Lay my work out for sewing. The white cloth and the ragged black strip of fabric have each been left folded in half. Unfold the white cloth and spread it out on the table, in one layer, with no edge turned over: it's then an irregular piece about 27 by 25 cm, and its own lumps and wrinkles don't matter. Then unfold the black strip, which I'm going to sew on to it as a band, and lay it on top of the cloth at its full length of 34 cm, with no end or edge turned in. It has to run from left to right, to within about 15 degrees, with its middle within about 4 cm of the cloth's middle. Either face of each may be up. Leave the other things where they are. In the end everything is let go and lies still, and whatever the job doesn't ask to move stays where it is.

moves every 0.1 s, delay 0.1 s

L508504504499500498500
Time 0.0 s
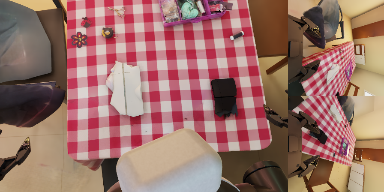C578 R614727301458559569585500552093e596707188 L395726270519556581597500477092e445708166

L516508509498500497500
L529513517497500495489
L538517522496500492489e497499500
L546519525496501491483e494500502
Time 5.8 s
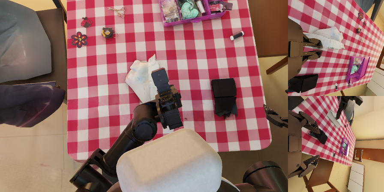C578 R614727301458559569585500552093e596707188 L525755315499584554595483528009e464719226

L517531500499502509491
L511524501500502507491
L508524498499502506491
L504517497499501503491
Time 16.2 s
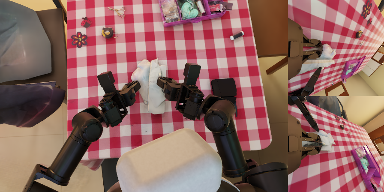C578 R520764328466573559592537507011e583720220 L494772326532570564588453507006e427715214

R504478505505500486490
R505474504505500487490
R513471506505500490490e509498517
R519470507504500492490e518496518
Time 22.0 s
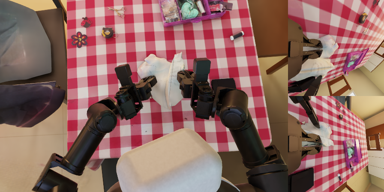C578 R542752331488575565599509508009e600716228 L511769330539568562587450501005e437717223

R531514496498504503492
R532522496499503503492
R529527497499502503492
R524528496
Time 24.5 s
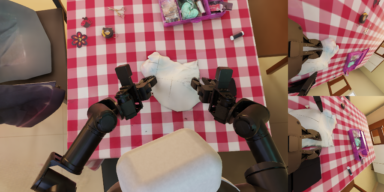C578 R560769329485575564598517503032e610710216 L512769330538568562587450501005e436717224

hold
hold
R502490499501498499500 L497490498
R504480497501495498500 L495479496
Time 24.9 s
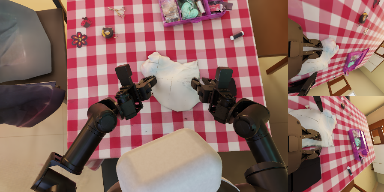C578 R559768329484575564598517504032e611709216 L511769330539568562587450501005e435716223

R508468493504490496500 L485471493
R511461491506487495500 L477468489501499500500
R515470483507481492500 L462475486502497500500
R519481478509477491500 L452482483503496499500
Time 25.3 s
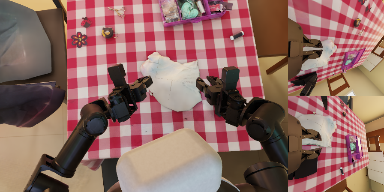C578 R562756326477572566597511522032e621701214 L505757326538568563586450501005e429715219

R521490472508475490500 L444487480502495499500e469487459
R521493469507475489500 L443486479502496499500e470484458
R521494469508475489500e520449473 L443486479502495499500
R521495469508475489500e511456472 L441487480502495500500
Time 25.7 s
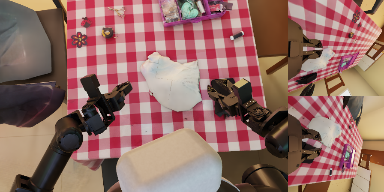C578 R570749317462566565583492556032e637679206 L484751318537565567585447505005e416708204

R522499468507476489500 L443487479502496500500
R523502469507476489500 L442487479502495501500
R523509469507477490500 L446488480502496501500
R523514470508477490500 L450489481502496500500e488469464
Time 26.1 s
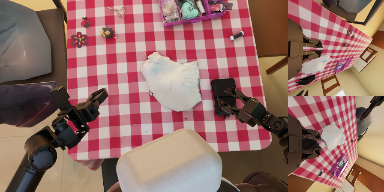C578 R576747305448564557554472580032e640665197 L462745310533562571584446508005e404695189

R523521470507478490500 L461492486501497500500e497480472
R522526470507478490500 L472495490501497500500
R518526472506479491500 L486496495
R517526474505482492500 L495499498
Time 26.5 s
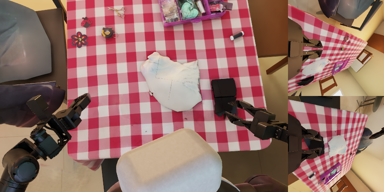C578 R584754293439565546519456588032e641661197 L449742305531560574583445510005e401687179

R513518482505487494500e501505507
R510513489503491496500e500505504
R504505496502495498500
R502502500
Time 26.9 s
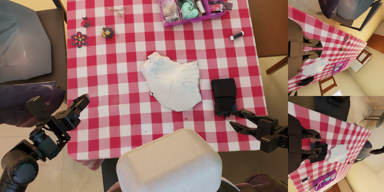C578 R588761285437567538499450587032e641662200 L448742304531560574583445510005e402687178

hold
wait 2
L510504502499500502500
L520508503498499503500
L539512504498499503500
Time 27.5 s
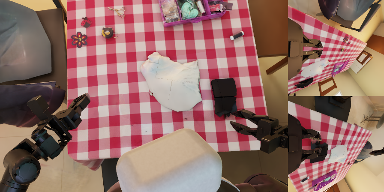C578 R588761285437567538498450586032e642662200 L450743305528562574584448512005e403689180

L551516506497498504500
L562517507496499503500
L564517509497499504500
L564518508497499504500
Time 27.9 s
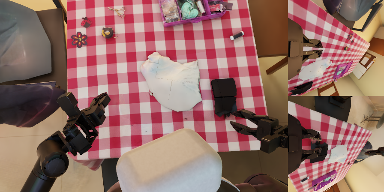C578 R588761286437567538498450586032e642662201 L467750308519567572588456518005e413703188

L566519507496499504500
L564520507496498505500e563534524
L565519507496499504500e564526523
L562519506495498503500
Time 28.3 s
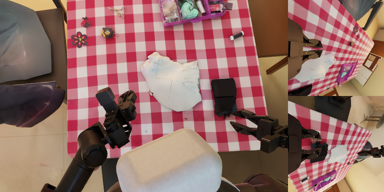C578 R588761286437567538498450586032e642662201 L491758311510572569590465524005e434717199

L557518507496498504500
L544520504497500503500
L530522502e513501516
L513522501e498500512
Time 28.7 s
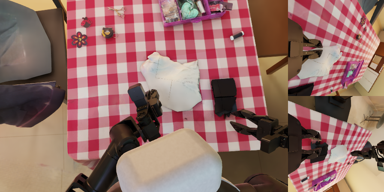C578 R588761286437567538498450586032e642662201 L510766314505575566591470528005e452722206

L506520499
L499515497
L496510495
L493507494e485498504
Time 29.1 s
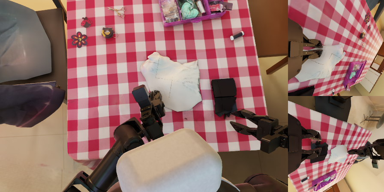C578 R588761286437567538498450586032e642662201 L512772314505575566591470527005e451722208

L492505494e482498505
L490503494
L489503493
L486495493501501498500
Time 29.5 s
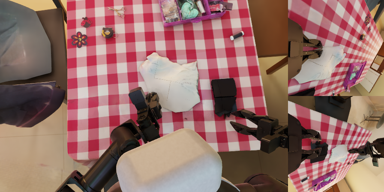C578 R588761286437567538498450586032e642662201 L509773312505575566591470527005e445721208

L482486493503502495500
L476477494506503493500
L475473493507504491500
L477478494505503493500
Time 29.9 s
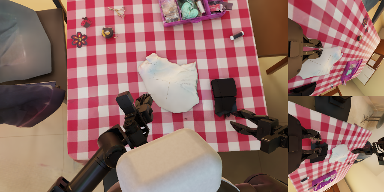C578 R588761286437567538498450586032e642662201 L503766310515570570589459521005e435718202

L482484495503503495500
L491492497501502497500
L494499500
L499501500
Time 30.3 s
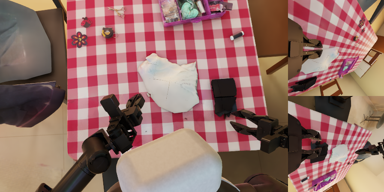C578 R588761286437567538498450586032e642662201 L497760309522566572587453516005e425714198

hold
hold
R499506504 L490498498
R499511507500501500500 L480494498
R499515509 L464488497502500499500
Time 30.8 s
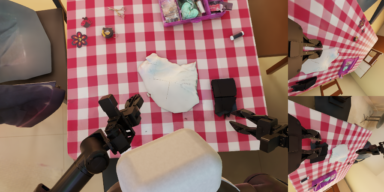C578 R588762287437567538499450586032e642663202 L495759308522566572586453516005e423712197

R498516509 L454484496
R499514508499501500500 L442483495501500499500
R499513508 L438479496502500498500e458456479
R499508505500501500469 L433479496e461450479
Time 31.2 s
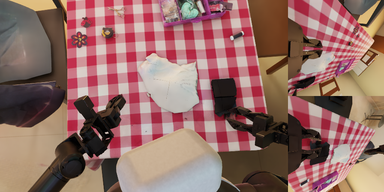C578 R587768290437567538499450587032e643665207 L476752306526563573584448515005e408699192

R500502502500501500469 L434480495501500500500
R501500500500501500478 L441481496502500500500
R500500500500500500492 L447485495501500500500
R500500500500500500492 L463490495
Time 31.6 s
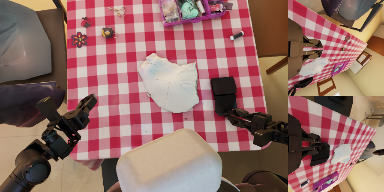C578 R587769291437567539500450587010e643666209 L452744305528561574583445513005e394679185

R500500500500500500492 L471494498e500488487
L486498498e503499490
L494499500
hold
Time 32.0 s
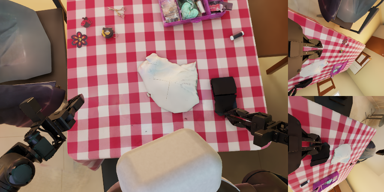C578 R587769291437567539500450587010e643666209 L443741304528561574583446513005e392672182

hold
hold
R500489503
R500478505499500500492
R500467508498501501492
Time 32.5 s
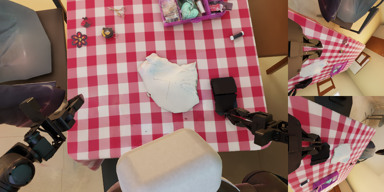C578 R587767291437568538500451587010e643665208 L443741304528561574583446513005e392672182

R500462508
R500457510499500500492
R500454510498500500492
R500449511498500500492
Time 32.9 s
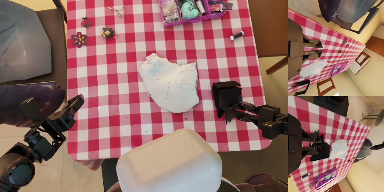C578 R587751294437569536500454589010e643660203 L443742304528561574583446513005e392672182

R500448511497500500492
R500446510497500500492
R500445508496501500492e496498490
R500446505495502500492e496499490
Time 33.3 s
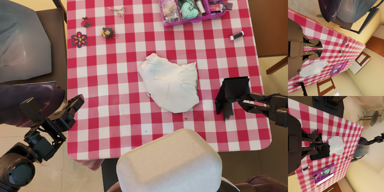C578 R588730298437571531501461592010e642656198 L443742304528561574583446513005e392672182

R498445504496502500492
R499446500496502500492
R499448497495502500492
R500453498495504500492
